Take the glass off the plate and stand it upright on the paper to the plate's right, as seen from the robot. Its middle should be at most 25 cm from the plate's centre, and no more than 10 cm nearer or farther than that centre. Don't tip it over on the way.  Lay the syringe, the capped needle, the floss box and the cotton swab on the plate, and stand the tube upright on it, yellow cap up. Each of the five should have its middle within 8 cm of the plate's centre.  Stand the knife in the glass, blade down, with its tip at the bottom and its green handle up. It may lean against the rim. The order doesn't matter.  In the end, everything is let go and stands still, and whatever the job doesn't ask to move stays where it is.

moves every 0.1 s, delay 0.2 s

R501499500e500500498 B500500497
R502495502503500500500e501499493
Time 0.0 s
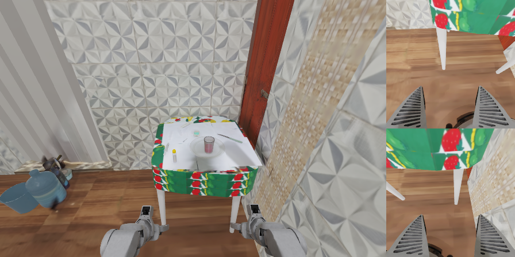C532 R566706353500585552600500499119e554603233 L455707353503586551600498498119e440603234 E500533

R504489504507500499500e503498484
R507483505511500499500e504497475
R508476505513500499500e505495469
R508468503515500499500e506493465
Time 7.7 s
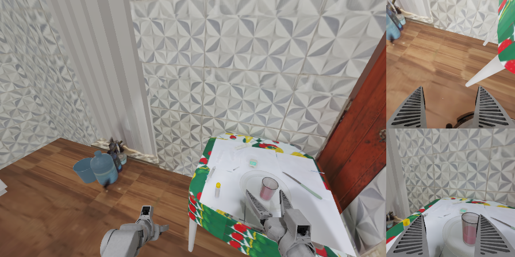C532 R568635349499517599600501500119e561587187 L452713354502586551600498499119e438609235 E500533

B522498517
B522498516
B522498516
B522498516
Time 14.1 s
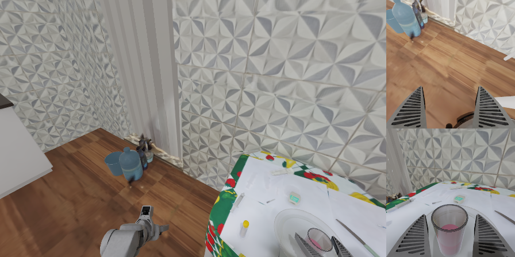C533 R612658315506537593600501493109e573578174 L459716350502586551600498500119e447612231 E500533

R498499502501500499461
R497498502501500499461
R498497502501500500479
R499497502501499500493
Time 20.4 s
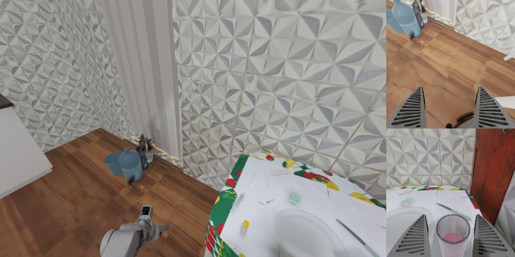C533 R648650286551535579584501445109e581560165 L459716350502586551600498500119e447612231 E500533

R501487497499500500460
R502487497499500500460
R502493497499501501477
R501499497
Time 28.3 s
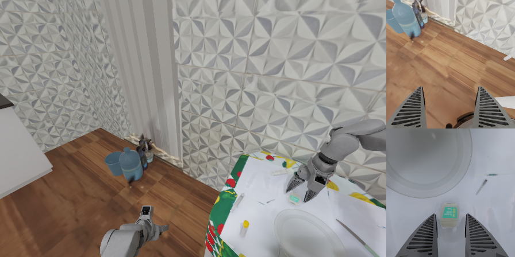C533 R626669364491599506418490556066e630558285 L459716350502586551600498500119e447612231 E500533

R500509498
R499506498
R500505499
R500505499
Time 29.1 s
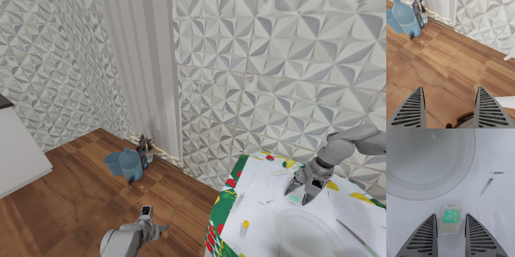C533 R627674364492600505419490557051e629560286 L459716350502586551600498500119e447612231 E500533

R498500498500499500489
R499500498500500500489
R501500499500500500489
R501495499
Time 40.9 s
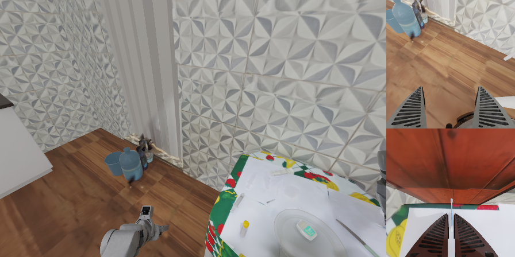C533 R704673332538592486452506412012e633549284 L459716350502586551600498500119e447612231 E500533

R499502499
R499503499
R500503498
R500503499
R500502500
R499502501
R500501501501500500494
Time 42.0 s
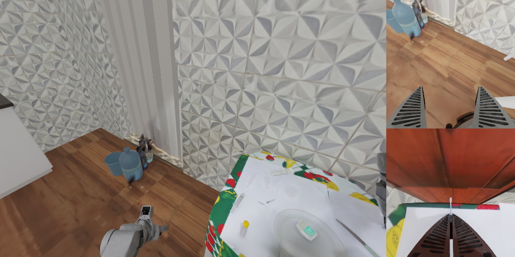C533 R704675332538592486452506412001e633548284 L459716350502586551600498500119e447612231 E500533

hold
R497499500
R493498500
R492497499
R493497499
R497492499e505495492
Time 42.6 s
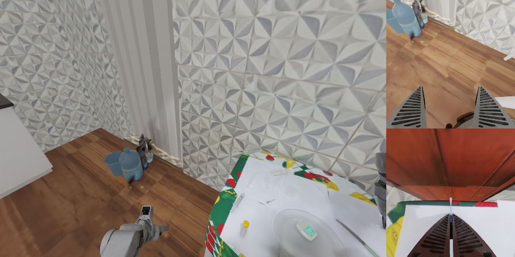C533 R700674332537592486452506413001e634547283 L459716350502586551600498500119e447612231 E500533

R500487498e506494490
R501486495
R500486497
R500485498
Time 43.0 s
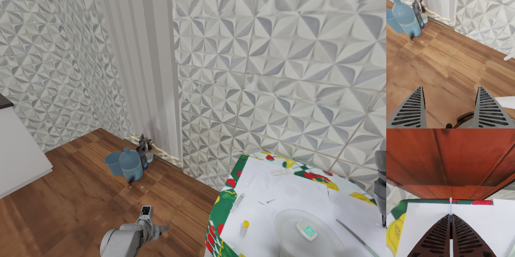C533 R700670331537592486452507412001e636543281 L459716350502586551600498500119e447612231 E500533

R500485498
R500485499
R500485499
R500485498
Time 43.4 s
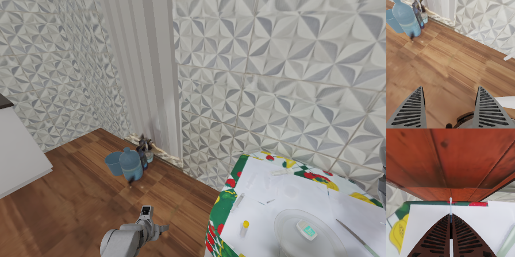C533 R699665331537592486452507412001e637540278 L459716350502586551600498500119e447612231 E500533

R500485498
R500485499
R500485499
R500490499
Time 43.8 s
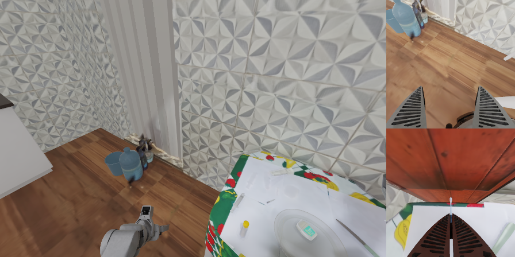C533 R699659330537592486452507412001e638536276 L459716350502586551600498500119e447612231 E500533

R500496500
R501499499
R502499498
R502500498
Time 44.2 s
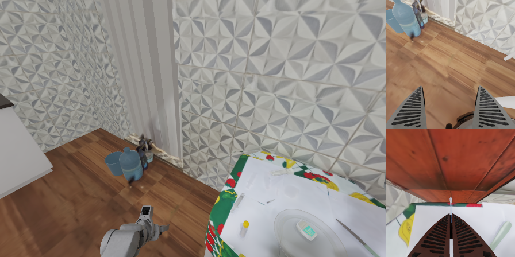C533 R699657330537592487452507413001e639535275 L459716350502586551600498500119e447612231 E500533

R502500498
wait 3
R500500500e500500500
R498500503501502500500e500499501
R496501507503504500500e499499503
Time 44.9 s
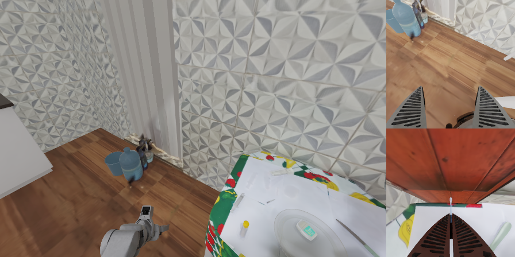C533 R699657330538592486452507413001e638535275 L459716350502586551600498500119e447612231 E500533

R495502512506506501500e499499504
R493501515507508501500e498498505
R493501516507510500500e497499507
R492502517508511500500e497499509
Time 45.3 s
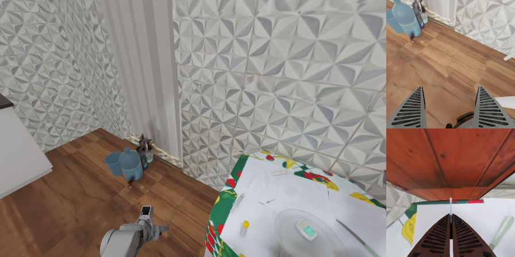C533 R697658333536593489445512417001e638534277 L459716350502586551600498500119e447612231 E500533

R491502515508512500500e496498509
R491502515508514500500e496498510
R489502514508516500500e495500512
R487502511507516500500e494500512
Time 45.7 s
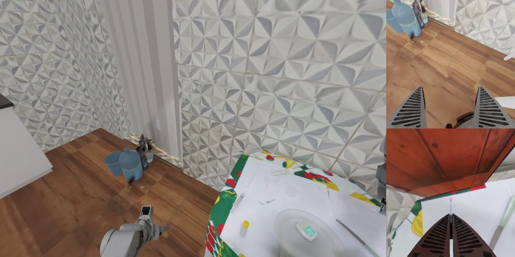C533 R693659340533594494429521433001e636534281 L459716350502586551600498500119e447612231 E500533

R485503507506517500500e494500513
R483504505505518500500e493500514
R480505501503518500500e492501515
R476505497502517501500e492501514
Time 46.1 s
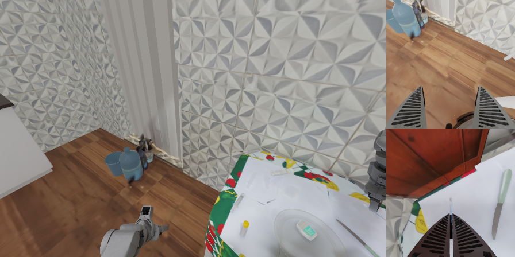C533 R686661343531595494414525455001e634534286 L459716350502586551600498500119e447612231 E500533

R472506493500517501500e492501513
R469506490499517501500e491503514
R465506486497516502500e491503514
R461506484496515503500e491503513
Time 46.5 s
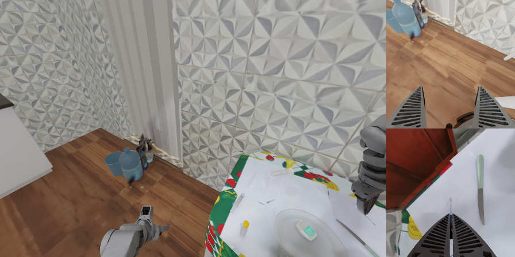C533 R674663339526596487405523478001e631534291 L459716350502586551600498500119e447612231 E500533

R458505484495514503500e491503513
R456503482494512504500e491503512
R455502482494510505500e492503511
R455501483494509505500e492503510
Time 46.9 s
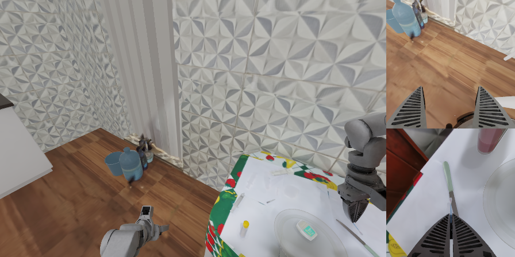C533 R660665333519595477402518493001e628535295 L459716350502586551600498500119e447612231 E500533

R456499485493508504500e491504510
R458498486493507504500e491505510
R462498487494506504500e493503508
R468497489495504504500e495502505
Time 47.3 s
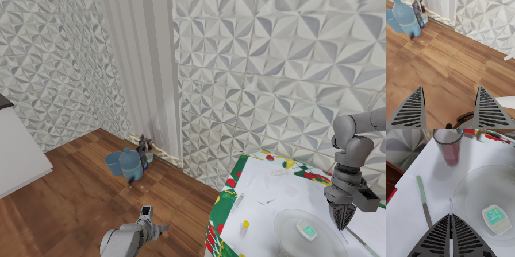C533 R642665326509594466401511504001e625536298 L459716350502586551600498500119e447612231 E500533

R474497492496503504500e496502504
R480498494497502503500e497501503
R487499496e498500502
R494499498e500500500
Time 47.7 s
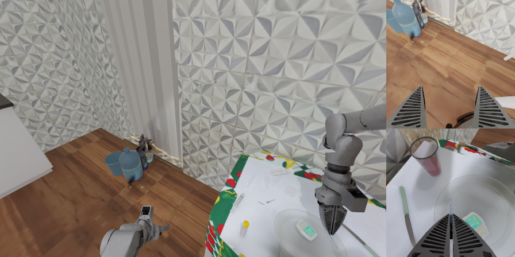C533 R631664322503592460401507508001e623537300 L459716350502586551600498500119e447612231 E500533

R497499501
R498499502
R498499501
R498499501
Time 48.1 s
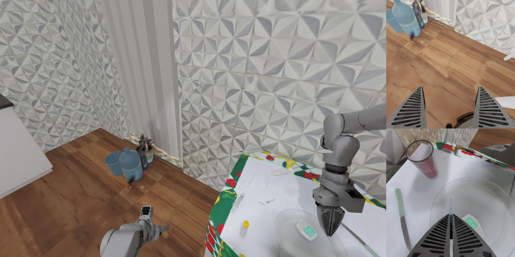C533 R631664322503592460401507508001e623537301 L459716350502586551600498500119e447612231 E500533

R498499501
R498500501
hold
hold
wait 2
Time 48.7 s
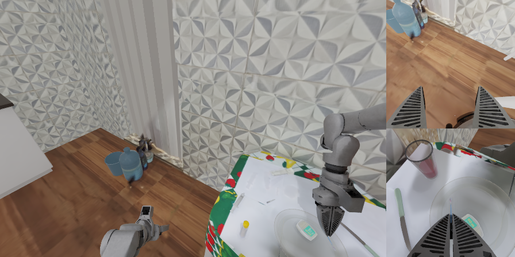C533 R630664322503592460401507509001e622538301 L459716350502586551600498500119e447612231 E500533

R499507500500501500500e496503504
R499520500e488506511
R501524502e485508514
R500514504e490506509
R500505503
R501502501
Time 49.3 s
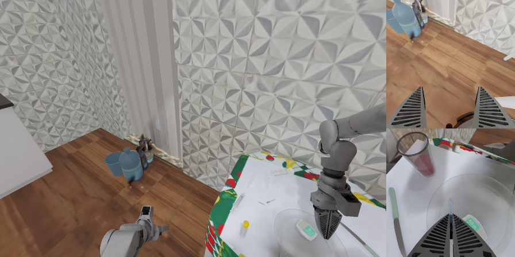C533 R630670322502592460401506510001e620539303 L459716350502586551600498500119e447612231 E500533

R501502501
R501502501
R501502501
hold
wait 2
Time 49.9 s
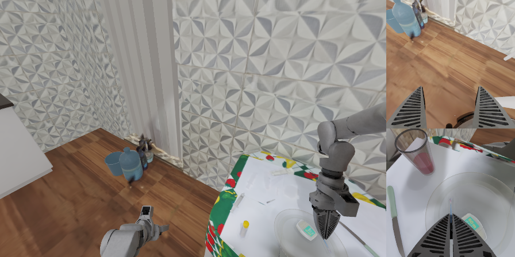C533 R630670322502592460401506509001e619539304 L459716350502586551600498500119e447612231 E500533

hold
R502502500
R502503499
R501503499
R500503500
R500502500e502507497
R499502500e502507497
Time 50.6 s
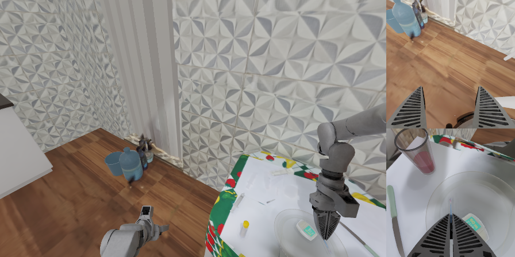C533 R630672323502592461401506509001e619541304 L459716350502586551600498500119e447612231 E500533

R501500495499500500513
R501499496499500500513
R499499498499500501508
R498499498
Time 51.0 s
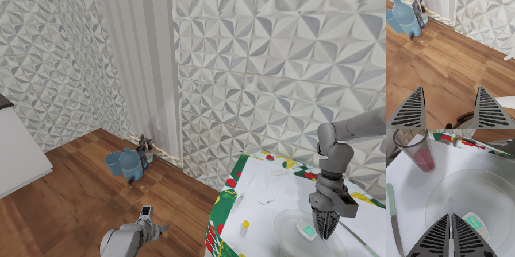C533 R631672323502592461401506509013e619542303 L459716350502586551600498500119e447612231 E500533

R499500498
hold
R499494500
R499488500
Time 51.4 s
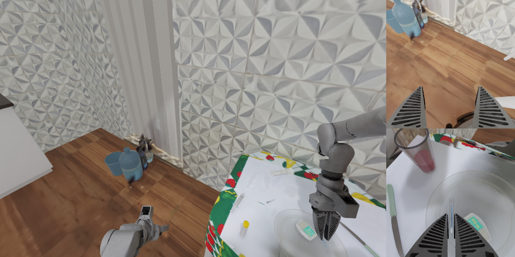C533 R631672322502592460401506509013e620541303 L459716350502586551600498500119e447612231 E500533

R500484501
R500483501
R500484501
R501484501
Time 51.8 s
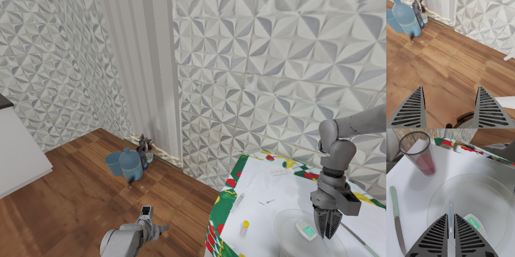C533 R630666322502592460401506509013e621538303 L459716350502586551600498500119e447612231 E500533

R501484501
R500484501
R500484501
R501484500
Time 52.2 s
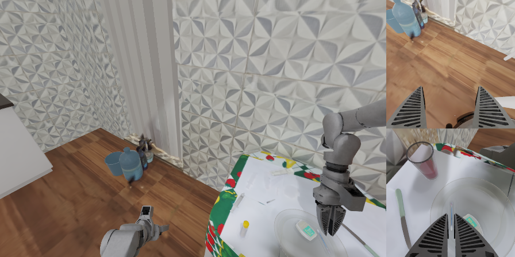C533 R630661322502592460401506509013e622534302 L459716350502586551600498500119e447612231 E500533

R501484500
R500484501
R500490501
R500496501
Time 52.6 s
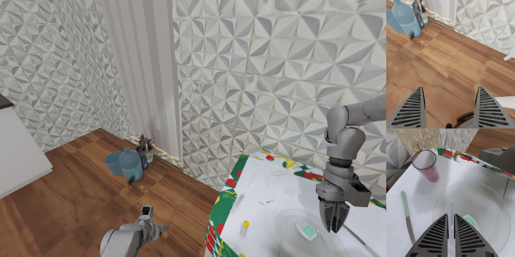C533 R630655322502592460401506509013e623530301 L459716350502586551600498500119e447612231 E500533

hold
hold
R498501503501501500500e501499499
R491508512504502501500e501501498
R481516526509503502500e502503498
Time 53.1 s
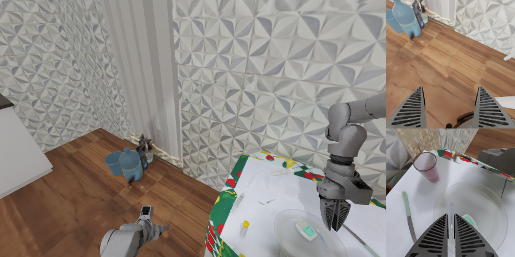C533 R629655323501592461401506510013e623530300 L459716350502586551600498500119e447612231 E500533

R470523540512506504500e503507497
R464524551515509504500e503510497
R465524557516513503500e504512496
R466520559516517503500e504512495
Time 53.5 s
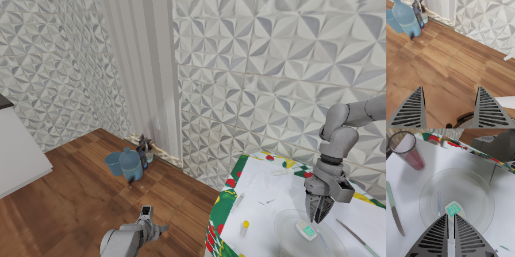C533 R616662340494597478402498520013e624532299 L459716350502586551600498500119e447612231 E500533

R471515558514522502500e504513495
R478509553511526501500e504514494
R486506543507529501500e505514493
R493504529503530500500e505513493
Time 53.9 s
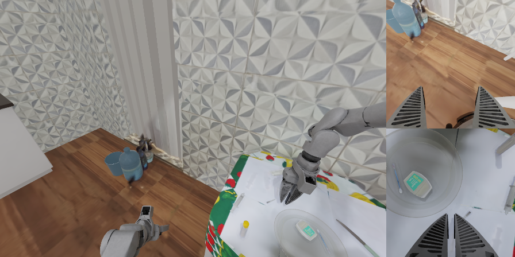C533 R604666363487599499413489549013e626536297 L459716350502586551600498500119e447612231 E500533

R498503515498531500500e505512492
R499502503495530501500e504511493
R500502492492528502500e504509493
R498500485490524502500e504508494
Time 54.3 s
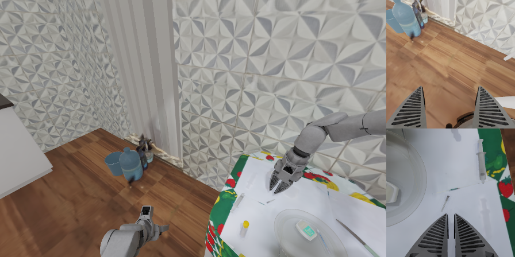C533 R601666369486599502438490577013e627540295 L459716350502586551600498500119e447612231 E500533

R497499484491520502500e503507495
R497500485492515502500e503505495
R499501490495509501500e501503497
R501502496498504500500e501501499
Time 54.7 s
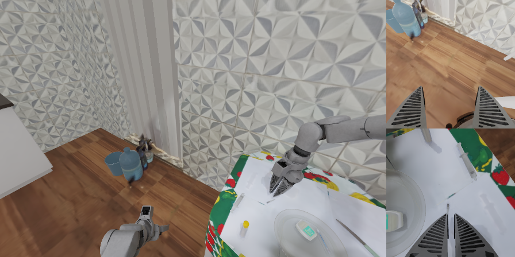C533 R599665362481598493462499592013e628543293 L459716350502586551600498500119e447612231 E500533

R502501499
R502501500
R503501500
R503501500
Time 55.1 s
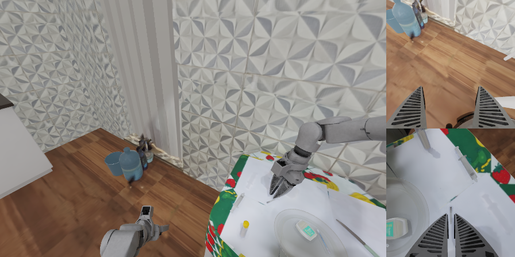C533 R599665361481598492465501594013e628543293 L459716350502586551600498500119e447612231 E500533

R503501500
R502501501
hold
hold
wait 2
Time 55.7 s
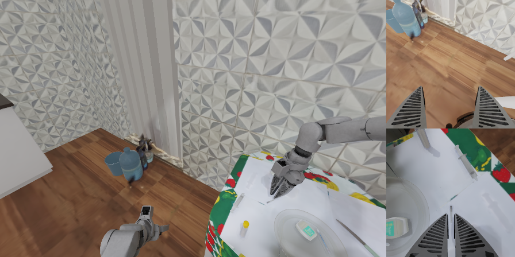C533 R600666362481598492465501594013e628544294 L459716350502586551600498500119e447612231 E500533

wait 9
R500508500e498504502
R500523500500498500500e493513506
R499527498e492515507
R498517496e495509504
R499505498
hold
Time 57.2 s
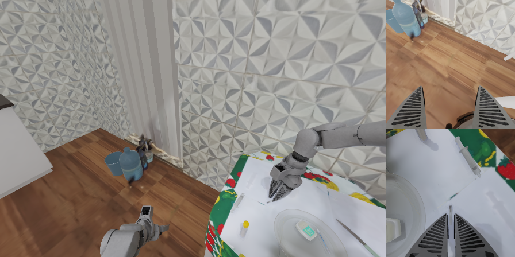C533 R600673362481598492465501593013e626547295 L459716350502586551600498500119e447612231 E500533

hold
R498500499
R498500499
hold
hold
